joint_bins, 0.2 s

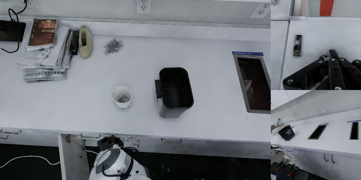R joints 76 47 -19 -107 -78 150 138, 419 512 -102, 72 -3 -70, 5 100 0, 0. Camera 227 397 792, 45 0 -89, 1 -100 0

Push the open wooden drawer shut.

130 123 131 121 134 123 120 100
